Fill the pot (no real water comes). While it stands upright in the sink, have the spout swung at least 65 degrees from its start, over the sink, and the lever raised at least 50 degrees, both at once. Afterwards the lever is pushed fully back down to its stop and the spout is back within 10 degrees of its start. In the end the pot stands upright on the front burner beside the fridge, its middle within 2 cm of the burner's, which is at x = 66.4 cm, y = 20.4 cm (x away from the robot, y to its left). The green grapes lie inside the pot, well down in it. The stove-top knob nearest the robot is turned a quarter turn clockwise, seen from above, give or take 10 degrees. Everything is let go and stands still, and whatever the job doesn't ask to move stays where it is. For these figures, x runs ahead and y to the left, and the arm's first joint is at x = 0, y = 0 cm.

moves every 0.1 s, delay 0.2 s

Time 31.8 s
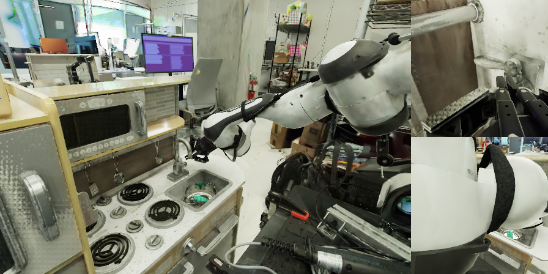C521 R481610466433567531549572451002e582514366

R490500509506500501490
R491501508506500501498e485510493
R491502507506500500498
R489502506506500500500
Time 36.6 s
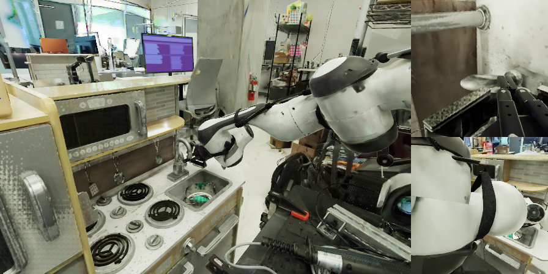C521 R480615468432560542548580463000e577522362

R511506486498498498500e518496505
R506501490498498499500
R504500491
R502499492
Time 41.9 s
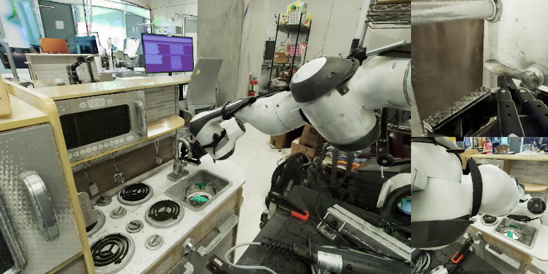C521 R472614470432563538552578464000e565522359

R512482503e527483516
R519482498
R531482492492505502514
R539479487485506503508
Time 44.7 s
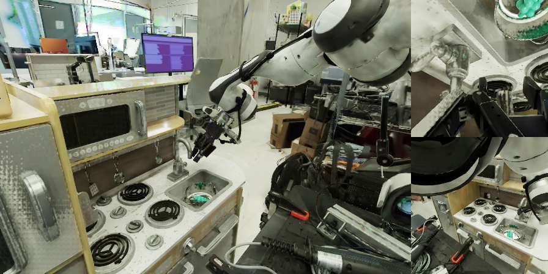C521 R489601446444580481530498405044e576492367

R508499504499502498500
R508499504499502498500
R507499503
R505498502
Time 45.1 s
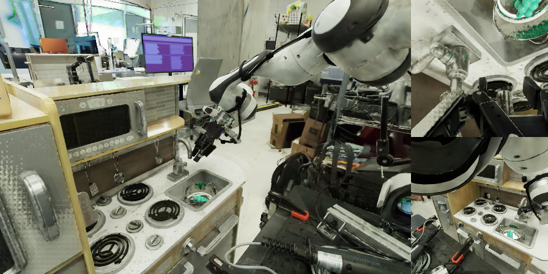C521 R489601447444580480529497404044e576492367

R502498500
R501498499
R501498499
R501498499
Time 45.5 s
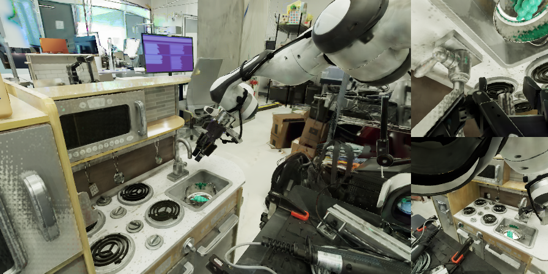C521 R491601448444581481527496404044e576492367

R501499499
hold
hold
R501500498
R501501498
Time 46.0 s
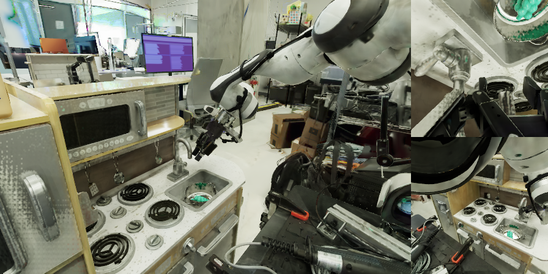C521 R491600448445581481528496404044e576491367

R501500498
R501500498
hold
hold
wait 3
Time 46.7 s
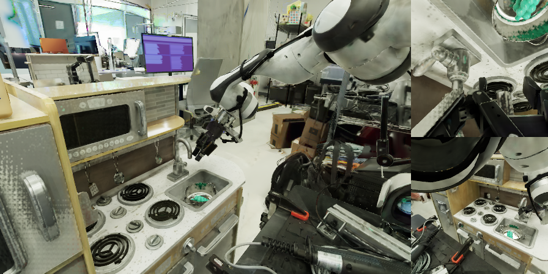C521 R491600447445581480528496404044e576491367

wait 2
R493502499
R485502497
R478503494500501500494
R472503493500501500494
R476504496501501500489
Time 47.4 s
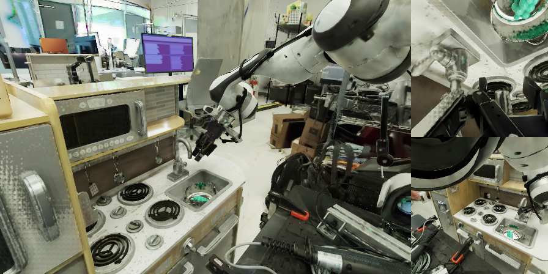C521 R490600446445581480528495404043e575491367

R484504501502501501494
R491504506502501501495
R496504508
R497504508
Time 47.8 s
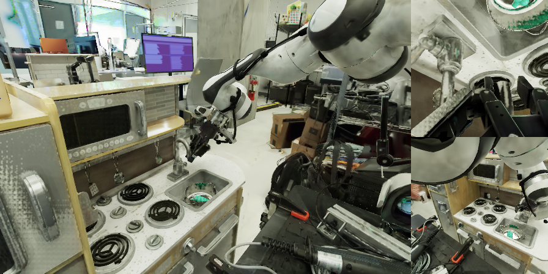C521 R484600443446581479529494404031e573491366

R496504508
R496504507
R496504506
R496504504
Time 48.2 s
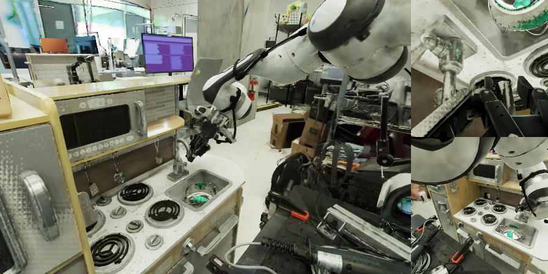C521 R484600444446582479528495404031e573491366

R495503502
R496501501500500501493
R497500500500500501493
R499498500
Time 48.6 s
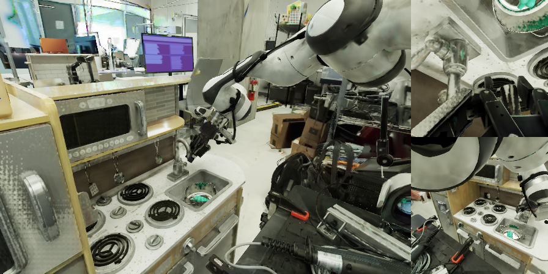C521 R484601445445581480528495404030e572493366

R498498503
R498498503
R498498503
R498498503
R498498503
R498498503
R498498503
R498498503501501501476
R498498503501501501476
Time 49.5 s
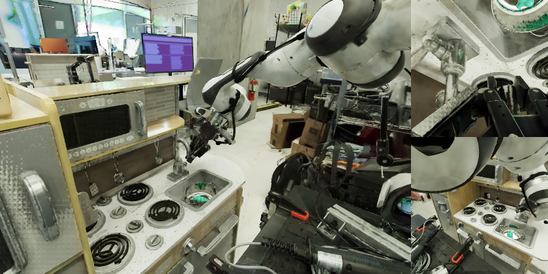C521 R484602444446581480528495404024e572493366

R498498504501501501479
R498498504502501501479
R498498504502501501479
R498498504
R498498504
R498498504
R498498504
R494498501502508501490
R491498498502514501490
R486498495502522501490
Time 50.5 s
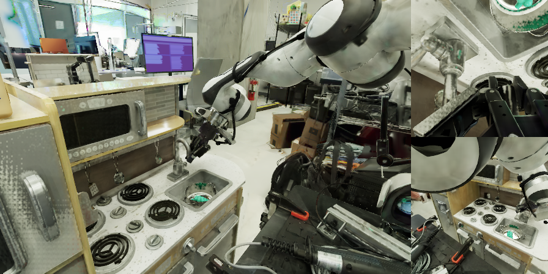C521 R484602444446581479528494404021e572492366

R483498493503527501490
R480499494504530500490
R479499495505532500490
R479498497505531499490
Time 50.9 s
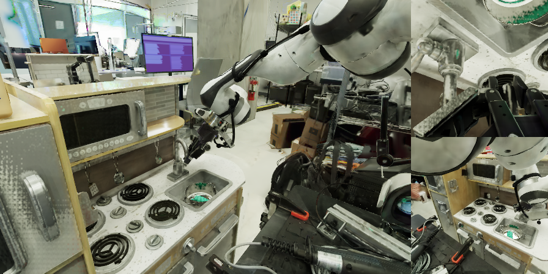C521 R481602442443581487512493401021e573488366

R479498498505531499490
R480498501505530498490
R483498503505529498490
R488498505505528497490
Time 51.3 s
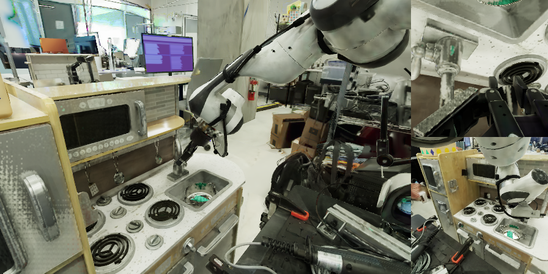C521 R475602439441581504485493401021e570483365

R491498506504527496490
R492498507503526496490
R493497508503525496490
R493497508502525496490
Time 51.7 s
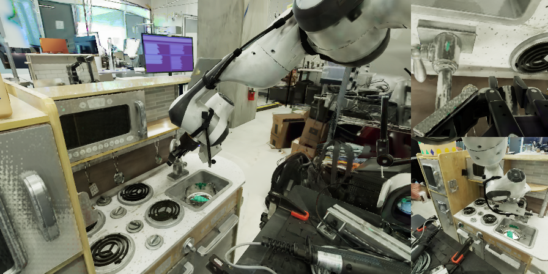C521 R466602439446580526452495413021e558483360

R493498509502525496490
R492498510502526496490
R492498511502526497490
R495497509502518498490
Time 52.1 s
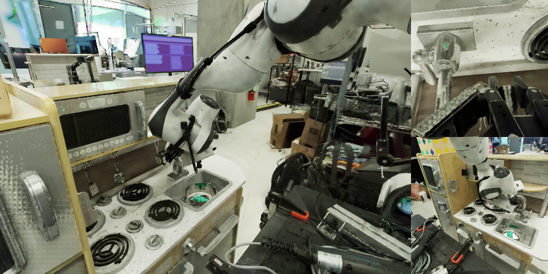C521 R462603441455581538432497426021e544484352

R499497507501511499490
R502498504499504499490
R504497503
R507497501
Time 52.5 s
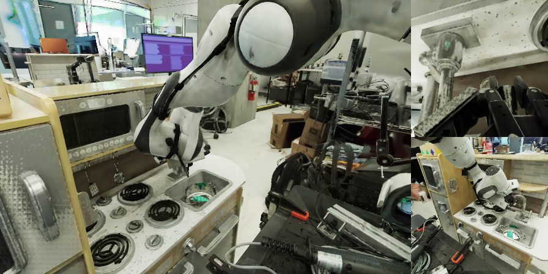C521 R459603443466580550418501443021e530489339

R510497499
R510497499
R510497499
R510497499498500499523
R510497499498500499523
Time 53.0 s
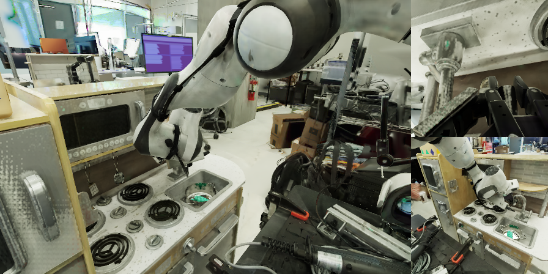C521 R459603443466579550418501443021e529490338

R510497499498500499523
R510499498497500499516
R510502497497500499508
R508503497
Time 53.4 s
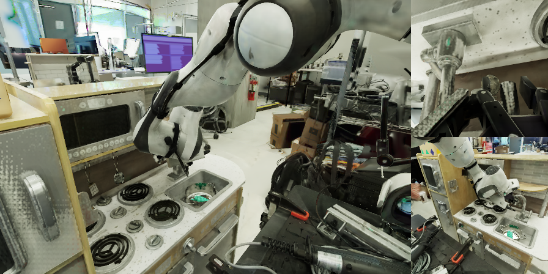C521 R459602444466579551418501443036e529489338

R504503497
R501502498
hold
hold
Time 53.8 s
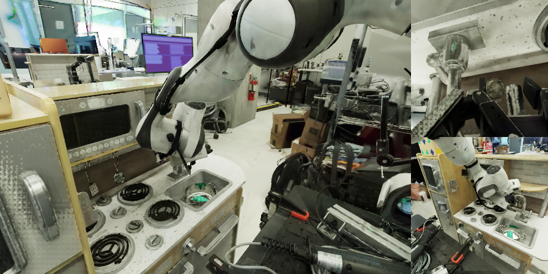C521 R462602443467581549418500443044e530487339

hold
hold
R503499497500499500500
R507499493500497500500
R509498490501497500500
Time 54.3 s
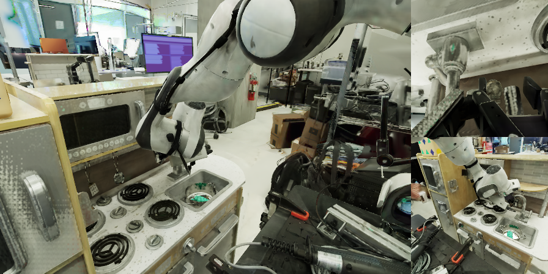C521 R461602443467581548418500443044e530486339

R510496494
R510495495502498500500
R509496495
R510496494502498500500
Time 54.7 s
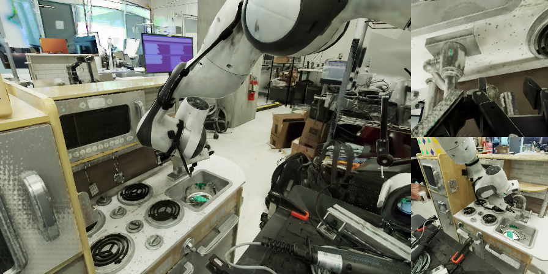C521 R462602440465582546420499441044e533484342

R511497495502498499500
R511497495502498499500
R510497497
R508497499
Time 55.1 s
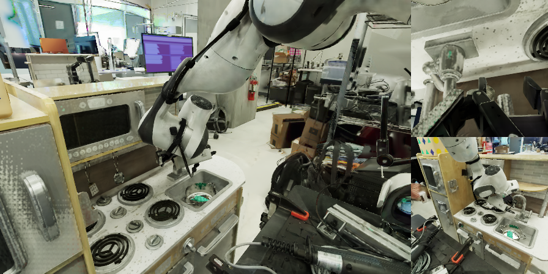C521 R464602437463582544421498438044e536481344

R507498501
R506499502503501499500
R506500503503501500500
R505500503
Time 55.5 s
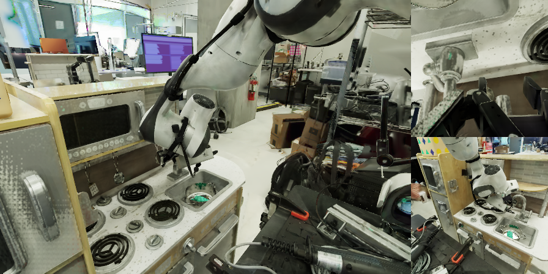C521 R465601436463582544422498437044e537479345

R503501503
R502501503
R500501502
hold
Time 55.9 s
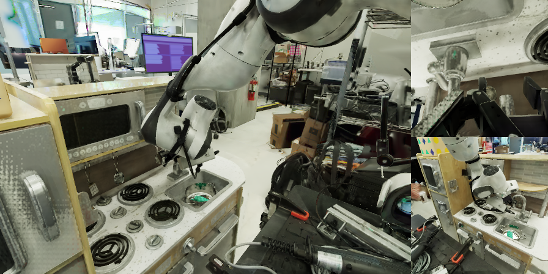C521 R466601436463581546422500438044e538479346

R498501500
hold
hold
hold
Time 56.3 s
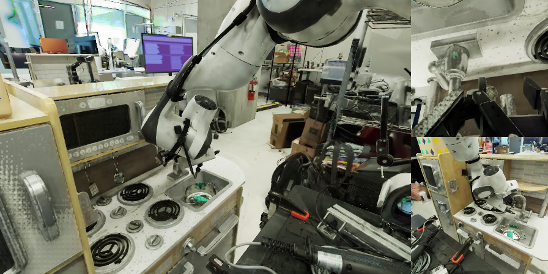C521 R466601437463581546422500438044e538479346

hold
hold
hold
hold
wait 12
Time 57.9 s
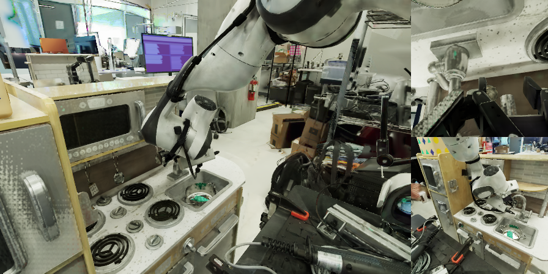C521 R466601437463581546422499438044e538480346

hold
R510503498499495497495
R518505496499491496495
R525506495498489495500
R523505494497491496500
R522502492497491496495
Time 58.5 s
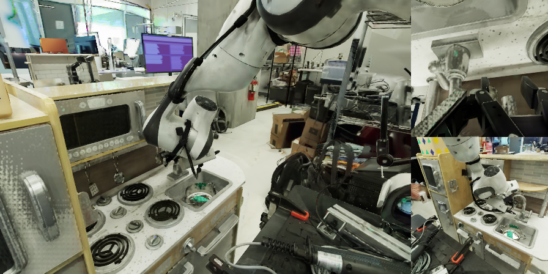C521 R466601437463581546423501436039e539480347

R517499489497491496495
R513498485497490497500
R513497485496491497500
R513496485496491497500
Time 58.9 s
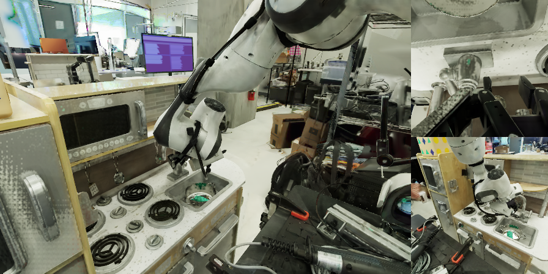C521 R473605438463582543427504431034e544480351

R514494486496491497500
R513494485496491497500
R512494485495492497500
R509493486495493498500
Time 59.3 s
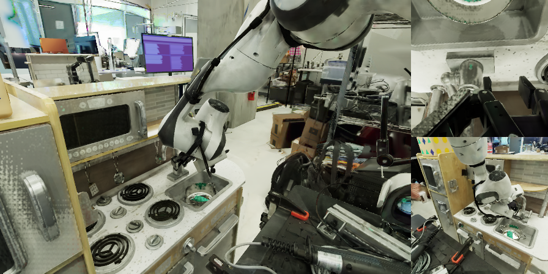C521 R476606438463583541430505428034e546479353

R506492486496494499500
R505492486496495499500
R504492487496495499500
R504492487496496499500
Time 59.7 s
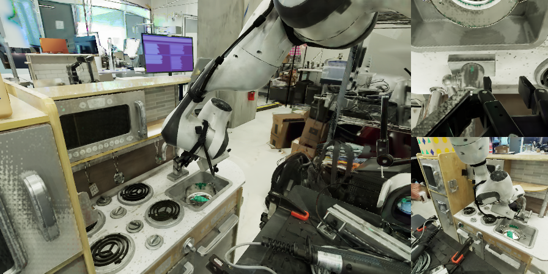C521 R477606437463584540433505426034e548478354

R504493489497496499500
R504495491498498499500
R504498494
R502501496
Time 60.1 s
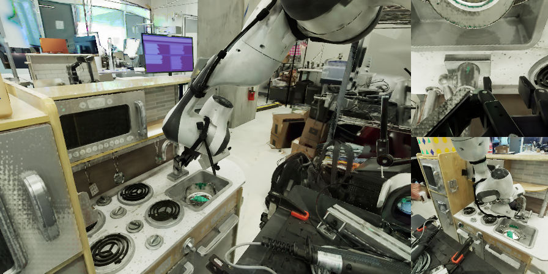C521 R478604435462585536435504424034e549475354

R501503499
R499503501
R499502502
R498501503
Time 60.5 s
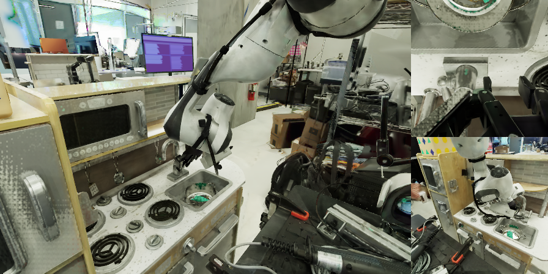C521 R479604433462586535436503423034e550473353

R498501503
R498501503
R498501503
R498501503
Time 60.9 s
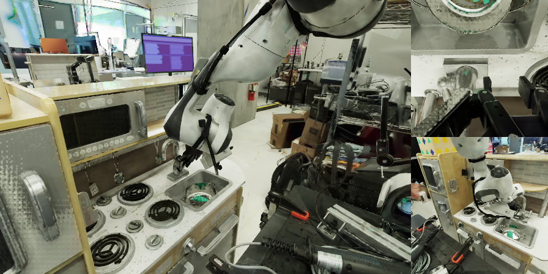C521 R479604433462586535436503423034e550473353

R497501503
R498501503
R498502502
R499503502
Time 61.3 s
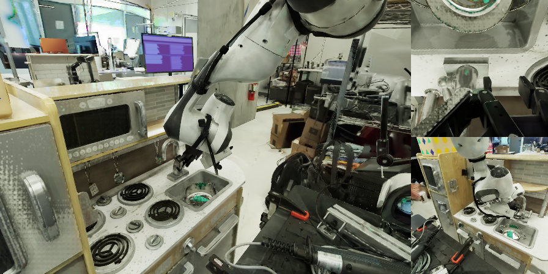C521 R479604433462586535436503423034e550473353

R500503502
R501503502
R501502502
hold
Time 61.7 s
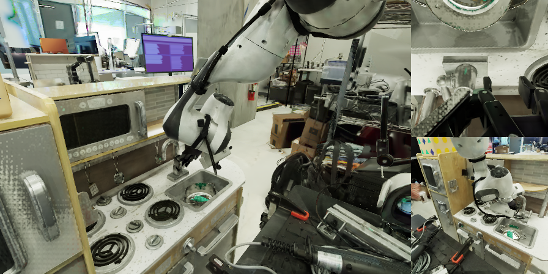C521 R478604433462586535436503423034e550474353

R499500501500499500500e501501501
R494502501499495500500e504503504
R489505502498490500500e508507507
R485508503496484500500e513513512
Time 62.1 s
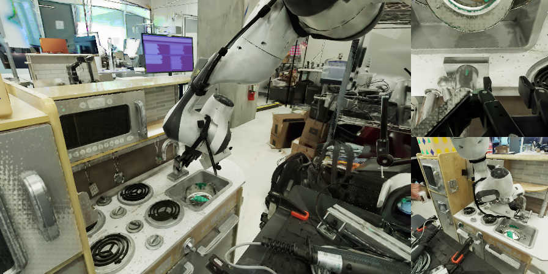C521 R478604434462585535436503423034e550475354

R485512506494481500500e519518517
R489514509494477499500e524523521
R495516511494475498500e529527523
R505517514495474496500e532530523
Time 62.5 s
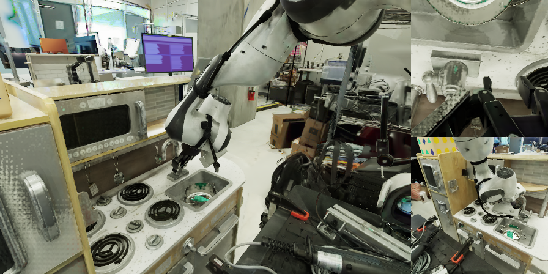C521 R474606434459587529447503415034e551476355

R516519517496474494500e534532522
R527520520497475492500e535533521
R538521523497476490500e534533518
R546521525498479489500e532532515
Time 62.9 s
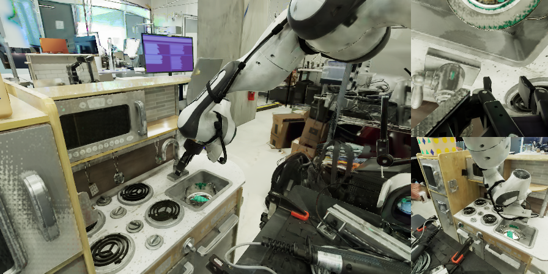C521 R477612438460591511474500403034e560484361

R550520525499483488500e530530513
R549517523499486489500e526526510
R542513519499490490500e521522507
R529508514499493493500e514516505
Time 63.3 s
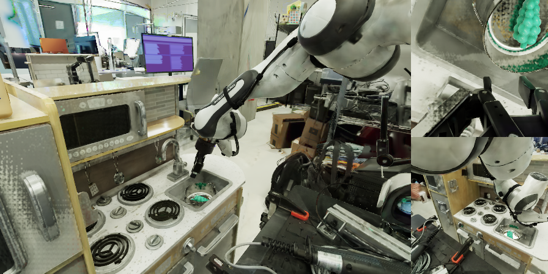C521 R489618443469595503493501400034e568491365

R514503508499496497500e509511503
R503500504
R499498501
R499497500
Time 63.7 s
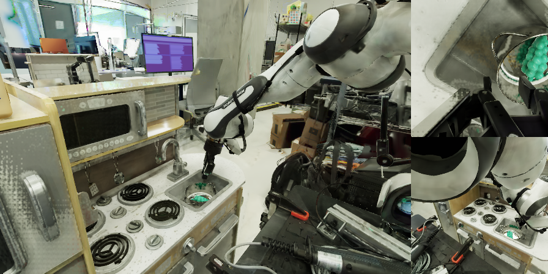C521 R501622448477597500501500400034e572496366

R500497500
R501496500
R501497500
R502498500
